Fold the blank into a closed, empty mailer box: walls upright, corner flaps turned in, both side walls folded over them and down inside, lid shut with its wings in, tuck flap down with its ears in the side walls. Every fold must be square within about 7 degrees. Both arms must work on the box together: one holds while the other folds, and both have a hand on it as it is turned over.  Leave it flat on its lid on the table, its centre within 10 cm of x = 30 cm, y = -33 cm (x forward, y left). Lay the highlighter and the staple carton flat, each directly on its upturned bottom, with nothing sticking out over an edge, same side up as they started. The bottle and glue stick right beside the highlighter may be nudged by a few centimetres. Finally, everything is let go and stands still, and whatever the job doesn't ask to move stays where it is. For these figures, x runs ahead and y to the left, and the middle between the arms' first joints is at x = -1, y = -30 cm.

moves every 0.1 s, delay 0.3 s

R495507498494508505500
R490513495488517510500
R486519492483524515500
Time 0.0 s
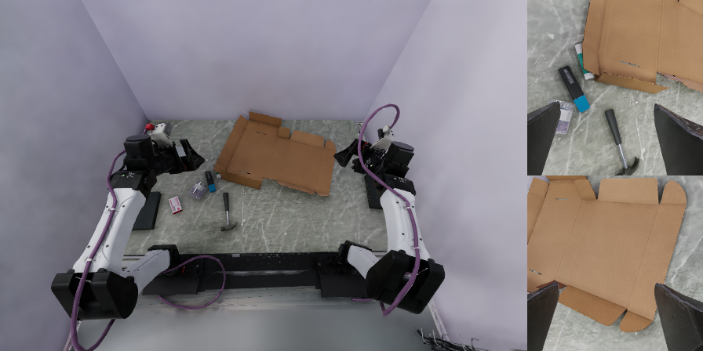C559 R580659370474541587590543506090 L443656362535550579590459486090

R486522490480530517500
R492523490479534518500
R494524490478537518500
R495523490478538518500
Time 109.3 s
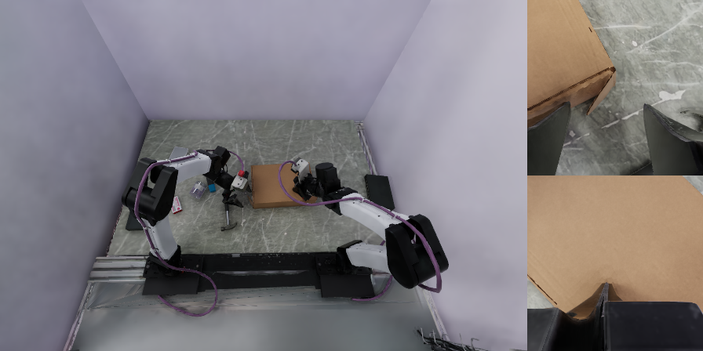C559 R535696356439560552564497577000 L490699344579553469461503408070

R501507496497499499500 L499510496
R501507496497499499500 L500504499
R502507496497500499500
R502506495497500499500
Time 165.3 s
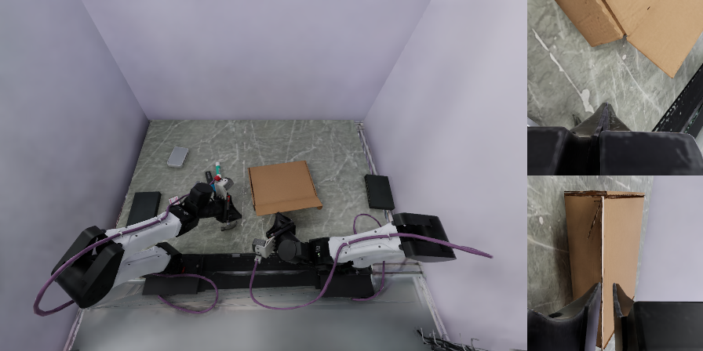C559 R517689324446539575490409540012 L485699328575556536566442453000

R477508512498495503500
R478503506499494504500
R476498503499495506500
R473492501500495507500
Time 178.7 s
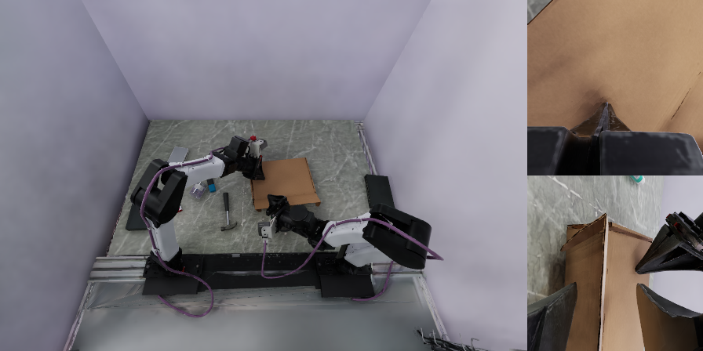C559 R509695339422537550486411544056 L507696369570565529567454441000

R478500491499493502500 L497505500
R483500494499496502500 L497505500
R483500496500498502500 L497504500
R481496497501498503500 L498504499
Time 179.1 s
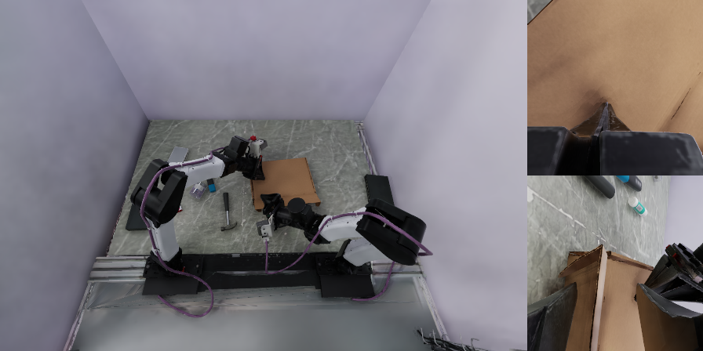C559 R502695338415537538482413546056 L507696369570565529567454441000

R483492500501499504500 L498504500
R484490502501500505500 L497505500
R484490503501501505500 L497504500
R484491503501501505500 L497504500
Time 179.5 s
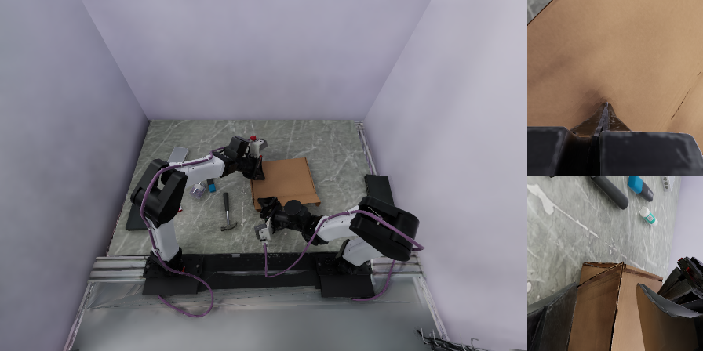C559 R500698335415540533478414546056 L507696369570565529567454441000

R485492503501502505500 L497504500
R488491504501502505500 L498505500
R489490505501502505500 L498504499
R490490505501502505500 L498504499
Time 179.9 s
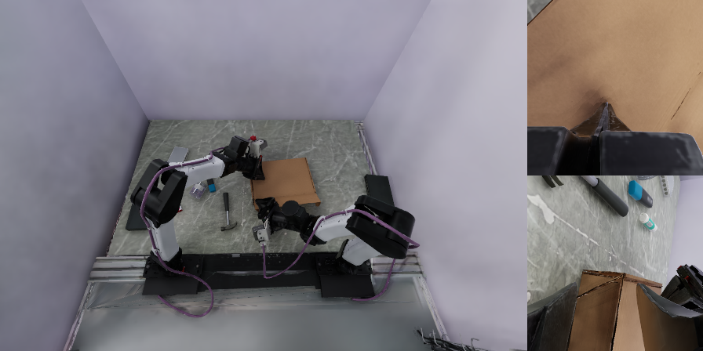C559 R498698334414540533478414546056 L507696369570565529567454441000

R490490505501502504500 L497504500
R491491505500502504500 L497504500
R492491504500502504500 L497505500
R495492504500502503500 L498505499
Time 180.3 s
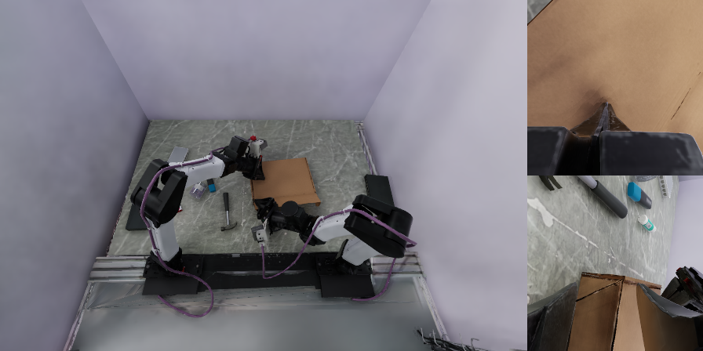C559 R497698334414539533478414545056 L507696369570565529567454441000

R498496501 L498505499
L498504499
R501502499 L498505499
R501502499 L498504499
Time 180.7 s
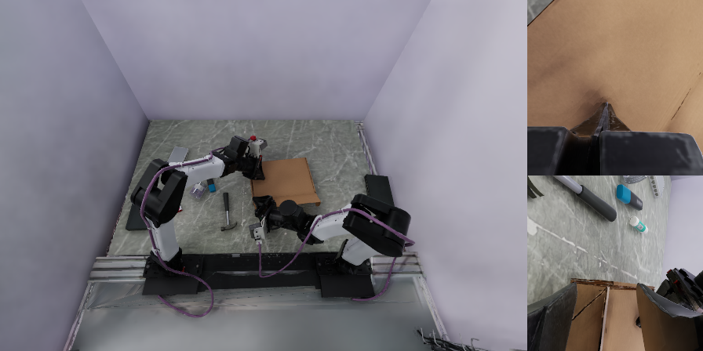C559 R495695336413536535482413545056 L507696369570565529567454441000

R501502499 L497505499
R504497487 L498504499
R507492476 L498504499
R511487467 L497505499
R517487465 L498505499
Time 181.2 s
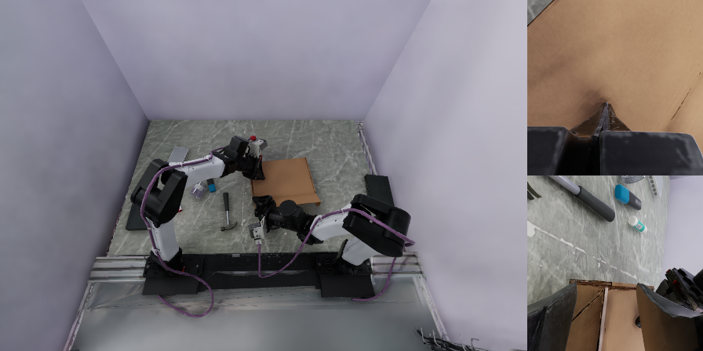C559 R495695336413536535483413546056 L507696369570565529567454441000

R528492482498502499500 L498504499
R537499497497503499500 L498504499
R543504511496503499500 L498505499
R541503513496501500500 L498504499
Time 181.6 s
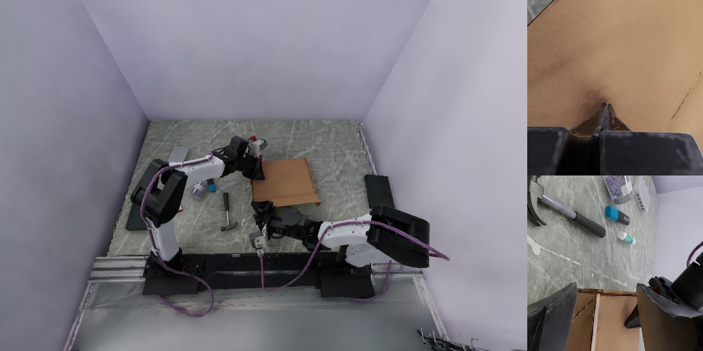C559 R494686326410530533486411543056 L507696369570565529567454441000

R526511513496497499500 L497505499
R512521512496494497500 L498505499
R501531514496493494500 L498504499
R495528515498493496500 L498505499
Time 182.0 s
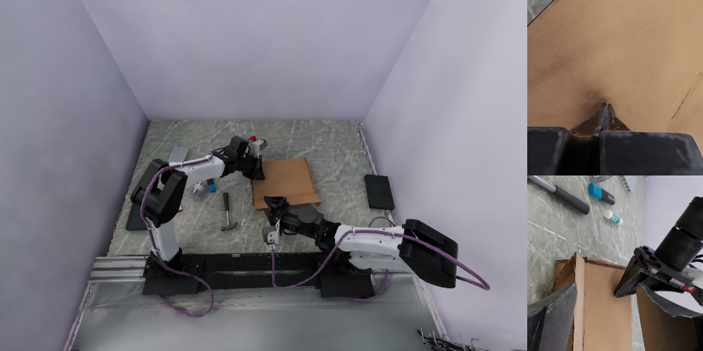C559 R506681331412525540495410544056 L507696369570565529567454441000

R485514509501493499500 L497505499
R473494506505493504500 L498504499
R468486502507494505500 L498504499
R470487500506495505500 L498504499
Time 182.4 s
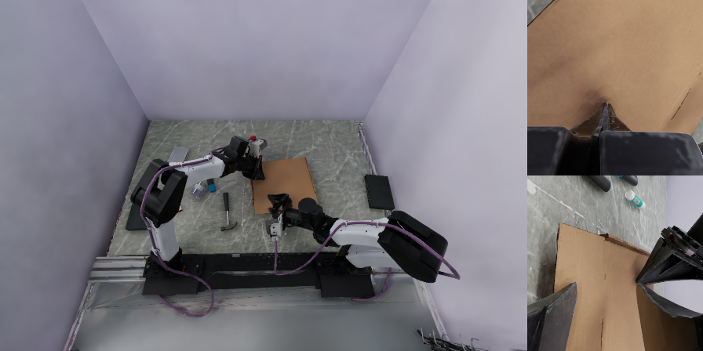C559 R509693337414535537488415552056 L507696369570565529567454441000

R481493499505497503500 L498505499
R489497500503499502500 L497504499
R493499499503500501500 L497505499
R493500498 L498505499
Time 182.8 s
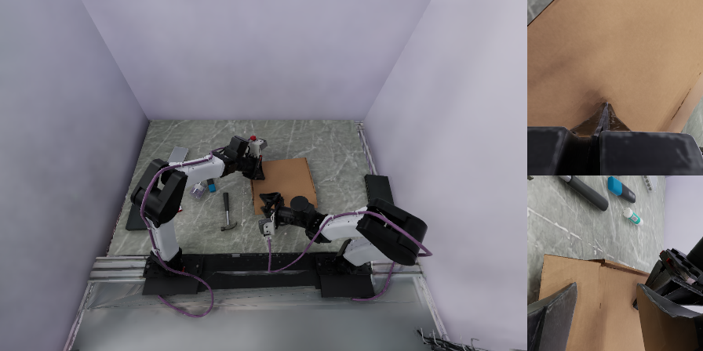C559 R501692337411532533487414549056 L507696369570565529567454441000

R492501498 L498505499
R492501499 L498504499
R492500500 L498505499
R492498500 L497504499
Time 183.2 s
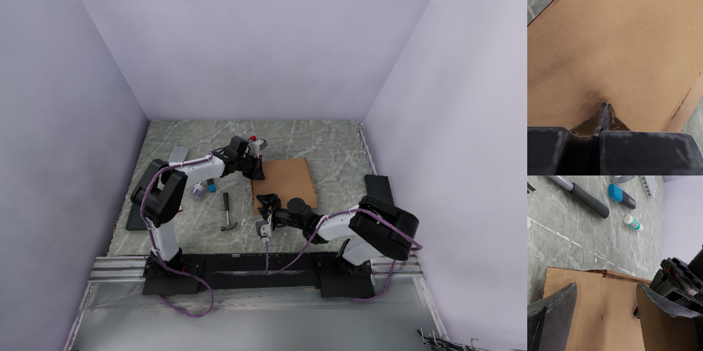C559 R498693336411531533487413548056 L507696369570565529567454441000

R494497501 L498505499
R495497501 L498504499
R497497502 L498505499
R498497501 L498504499
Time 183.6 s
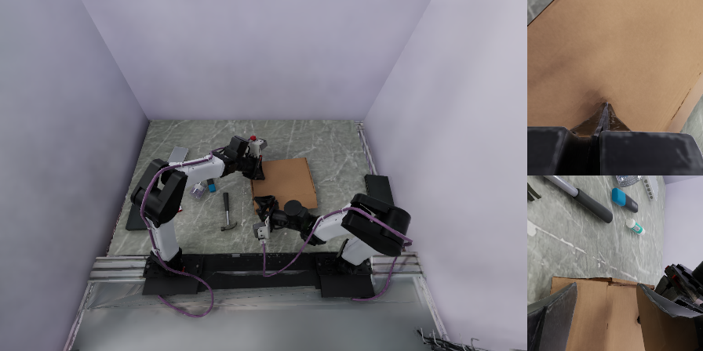C559 R496694335411531533487413547056 L507696369570565529567454441000

R499498501 L498505499
R499498501 L497504499
R502498501 L497505499
R505499501 L498504499
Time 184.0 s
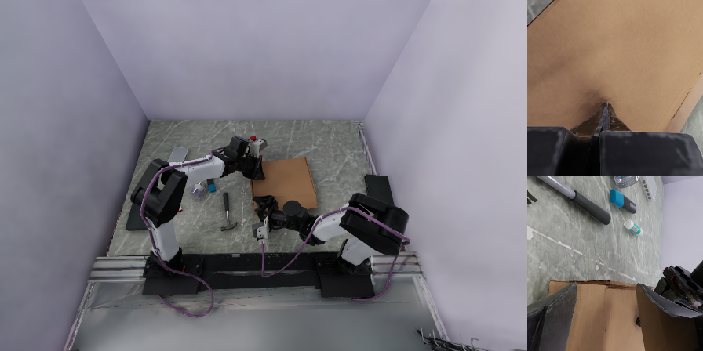C559 R496694335411530533488412547056 L507696369570565529567454441000

R507499501 L498504499
R506500500 L498505499
R506500500 L497505499
R506500499 L498505499
R505500498 L497505499
R505500498 L498505499
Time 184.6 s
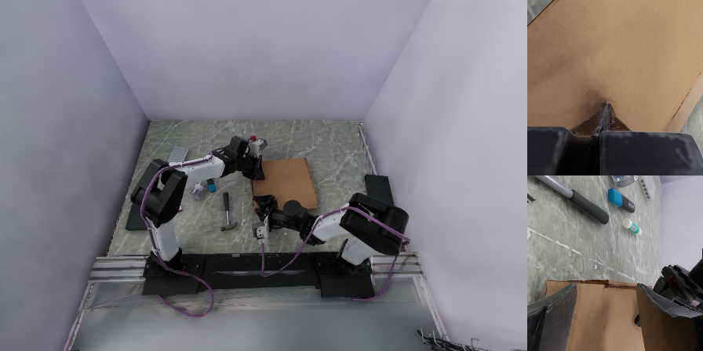C559 R496694336411530534488412546056 L507696369570565529567454441000

R505500498 L498504499
R505500498 L498504499
R503500498 L498505499
R501499498 L498504499
L497504499
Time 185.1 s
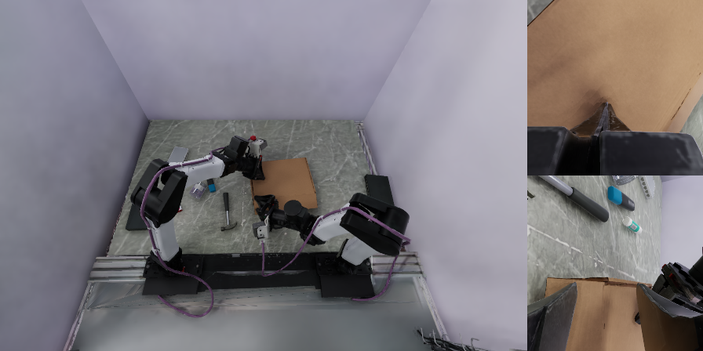C559 R497694336411530535489412547056 L507696369570565529567454441000

L498504499
L498504499
R501502500 L498505499
R501502500 L497504499
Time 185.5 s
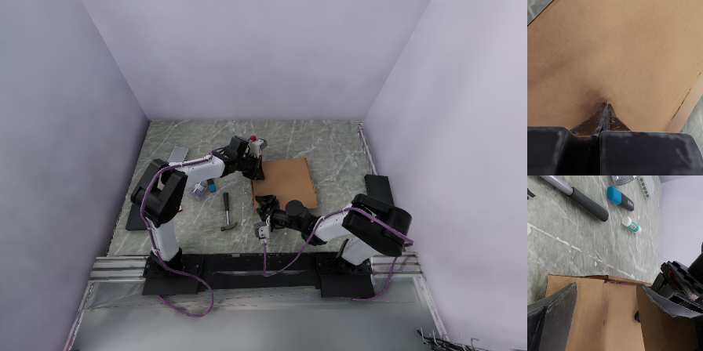C559 R497693336411529534489412546056 L507696369570565529567454441000

R506501493501505499500 L498504499
R511500485503509498500 L498505499
R516500481504513497500 L498504499
R517498483505516498500 L497504499
R520503494504521497500 L498504499
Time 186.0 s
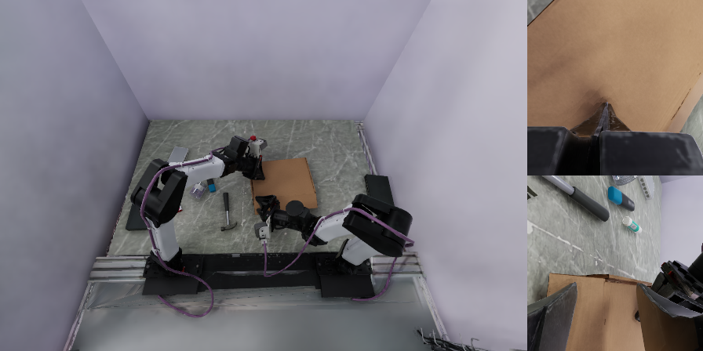C559 R498694335411530534488412546056 L507696369570565529567454441000

R522511501502523495500 L498504499
R522514506502524494500 L498505499
R523516508501524493500 L498504499
R523520508501523492500 L498504499
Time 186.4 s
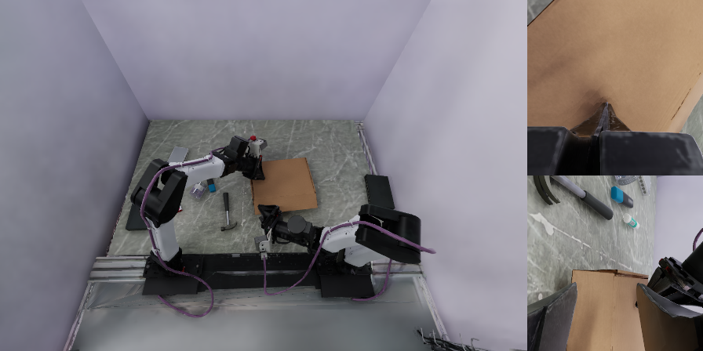C559 R501693326415530544489409541056 L507696369570565529567454441000

R523521507501523492500 L497504499
R518516507501518494500 L498505499
R513510507501514496500 L498504499
R508506514500510499500 L497504499
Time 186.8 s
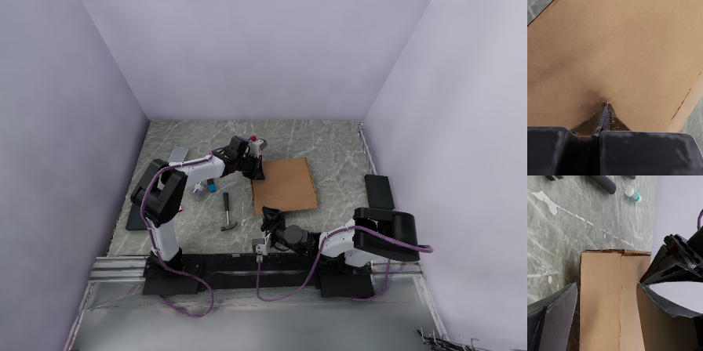C559 R505696326424532556491409540056 L507696369570565529567454441000

R504507519500508500500 L498504499
R502510523500506500500 L498504499
R498507525500504501500 L498504499
R492497519501501503500 L498504499
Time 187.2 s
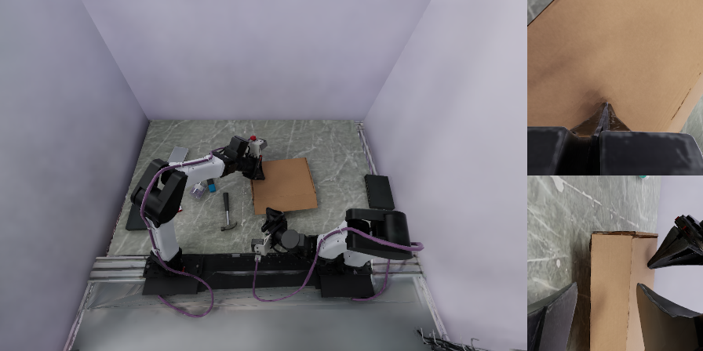C559 R508699328431535563490409540056 L507696369570565529567454441000

R488488515501499504500 L498504499
R487484508502496505500 L498505499
R490483505501494505500 L498504499
R492482502501492505500 L498504499
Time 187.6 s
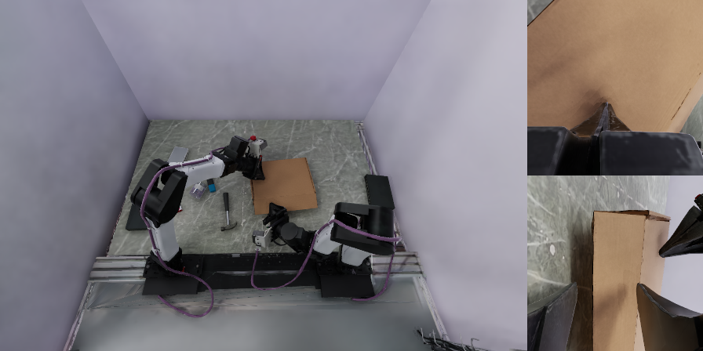C559 R511703335436538567490410542056 L507696369570565529567454441000

R494482501501491505500 L498504499
R497484500500490503500 L498505498
R498486500500490502500 L498505498
R498489500499490501500 L498504498
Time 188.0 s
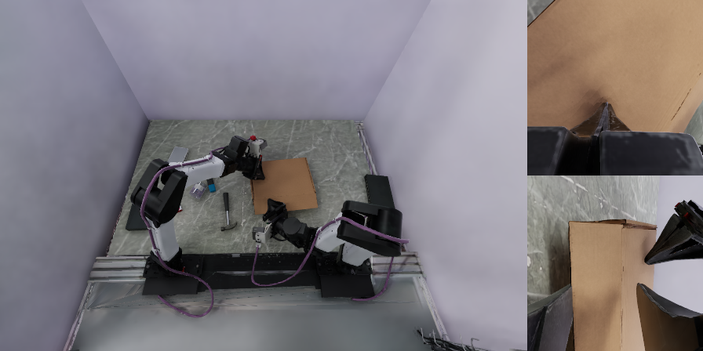C559 R509698337430533564494409541056 L507696369570565529567454441000

R498492500499490500500 L498504498
R499498500498490499500 L498504498
R498499500498490499500 L498504498
R498500500498492499500 L498505498
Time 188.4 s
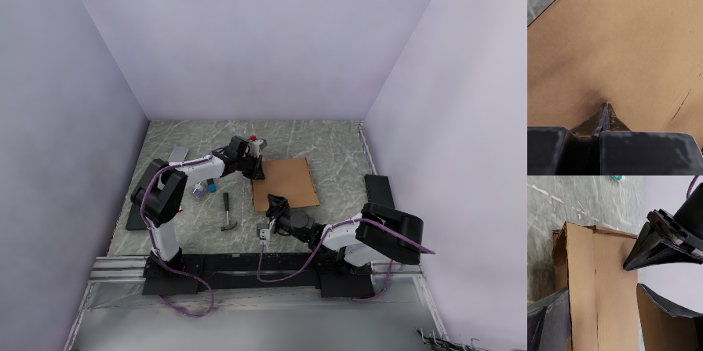C559 R508691338424527558497408539056 L507696369570565529567454441000

R497501499498493499500 L498504498
R497502498499495499500 L498504498
R497502498499496499500 L498504497
R497502498499497498500 L498504498
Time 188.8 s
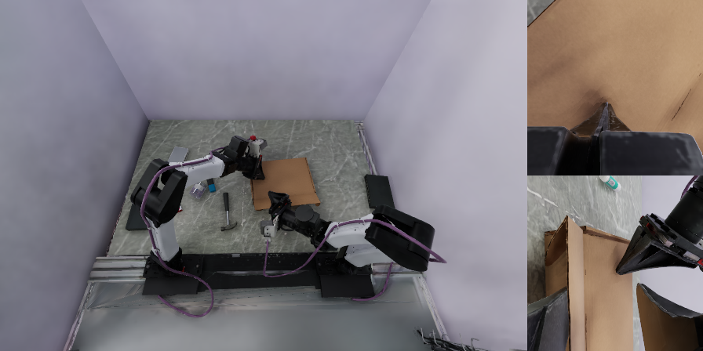C559 R509689339419526553495408539056 L507696369570565529567454441000

R498502499 L498504498
R499502500 L498504498
R499502501 L498504498
L498504498
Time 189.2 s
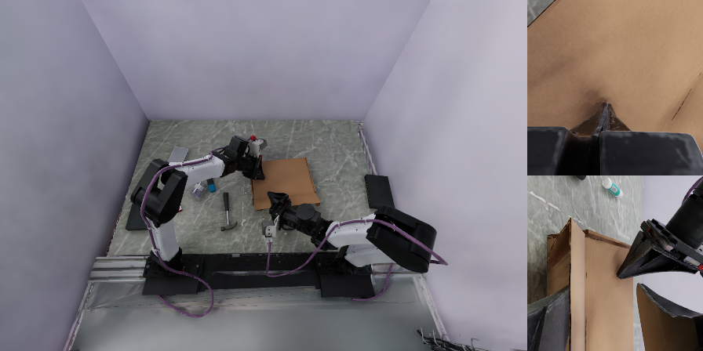C559 R508689339417527550494408540056 L507696369570565529567454441000

R498498502 L498504498
R498498502 L498504498
R498497502 L498504497
R499498501 L498504498
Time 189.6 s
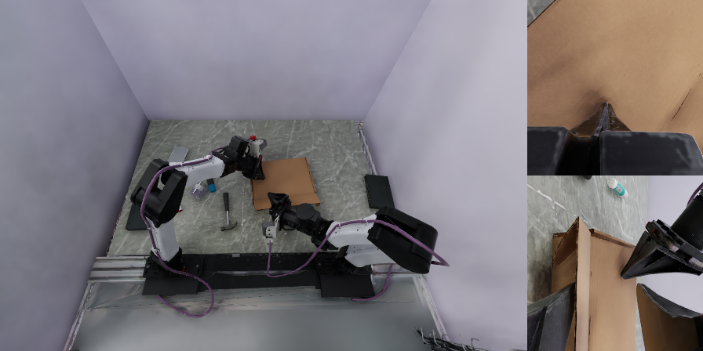C559 R509690338418529549492409540056 L507696369570565529567454441000

L498504498
L498504497
L498504498
R496500500 L498504498
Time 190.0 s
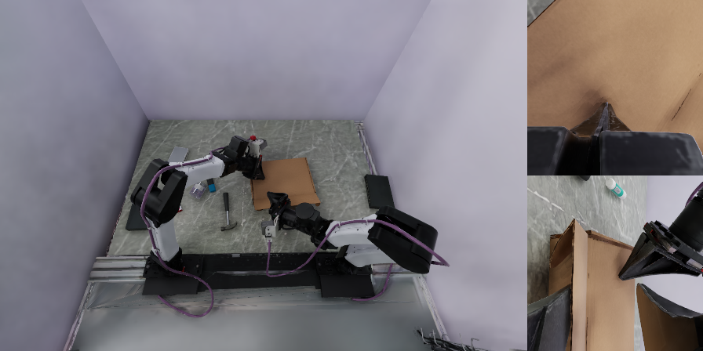C559 R508689339417529549492409540056 L507696369570565529567454441000

R493501501499499501500 L498504498
R489501501499498502500 L498504498
R488502500498498502500 L498504497
R482500498499498503500 L498504498
R477497496499498504500 L498504498
R481496496499499504500 L498505498
R485497496499500504500 L498504497
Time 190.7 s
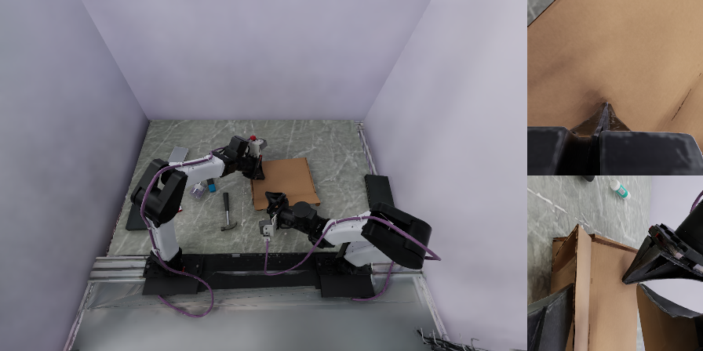C559 R506691340418531548490409541056 L507696369570565529567454441000

R490497498500502504500 L498504498
R492500498500503504500 L498504498
R494502498499503503500 L498504498
R495502499499503504500 L498504497
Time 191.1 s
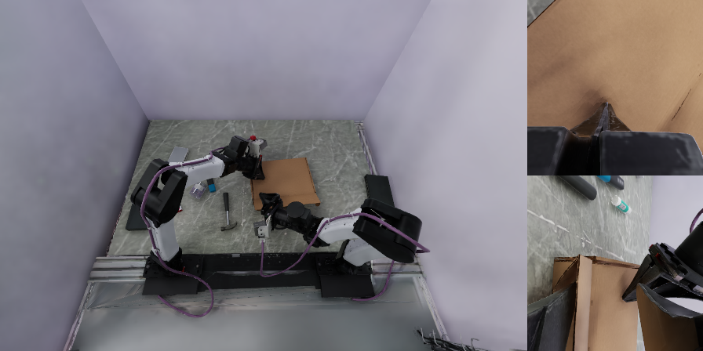C559 R501691338416530545489409541056 L507696369570565529567454441000

R495501499499503504500 L498504497
R494501498500503504500 L498505497
R493500497500502504500 L498504498
R493497498500503504500 L498504498
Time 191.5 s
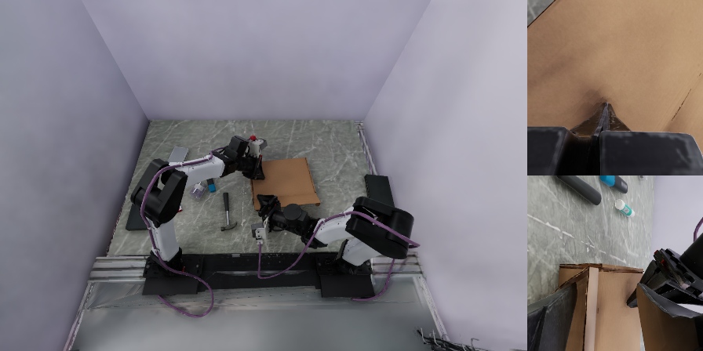C559 R499693337416531545489410541056 L507696369570565529567454441000

R494497500500503504500 L498504497
R495496500500503504500 L498504498
R496498500499503504500 L498504497
R497498500499502504500 L498504498
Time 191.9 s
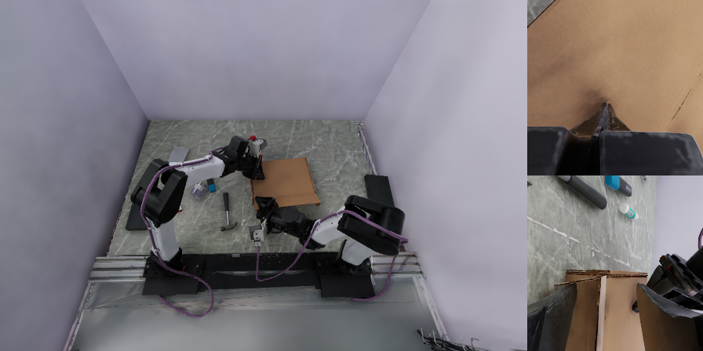C559 R497694336416531544489410541056 L507696369570565529567454441000

R497497500499502504500 L498504498
R498497500499502504500 L498504498
R499497500499502503500 L498504498
R499497500499502503500 L498504498
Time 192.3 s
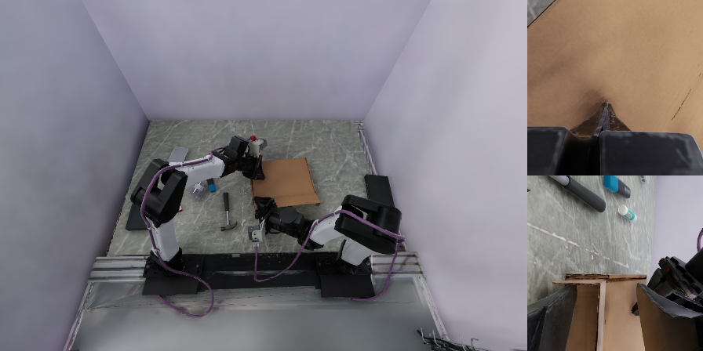C559 R496694336416530545489409541056 L507696369570565529567454441000

R499497500499502503500 L498504497
R499498500499502503500 L498505497
R499498500 L498504498
L498504498
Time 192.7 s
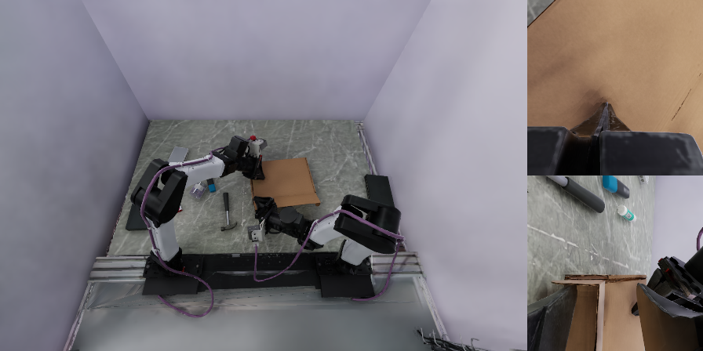C559 R496694336416529545490409541056 L507696369570565529567454441000

L498504498
L498504498
L498505498
L498504497
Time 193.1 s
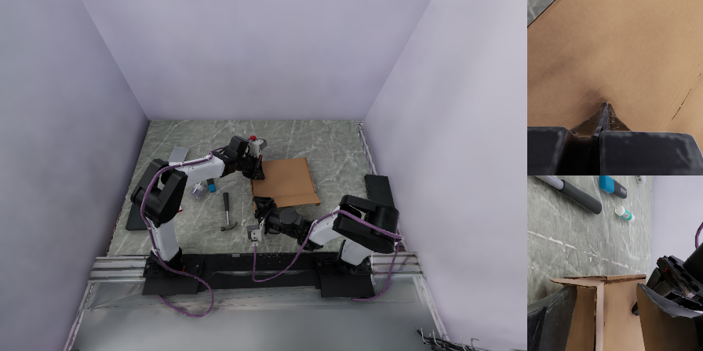C559 R496694336416528546493409542056 L507696369570565529567454441000

R503501500 L498504497
R506501501 L498504498
R508500501 L498504498
R510501500 L498504497
R510501500 L498504498
R509500499 L498504498
R506499498 L498504498
R505498497 L498504498
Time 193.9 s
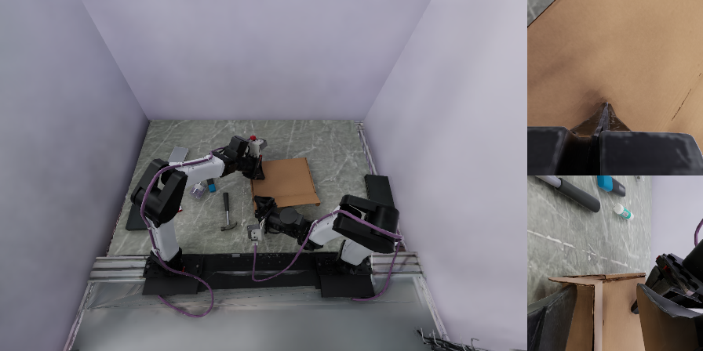C559 R497694337416528547494410542056 L507696369570565529567454441000

R505500497 L498504497
R505500497 L498505497
R504500498 L498505497
R502499499 L498505498
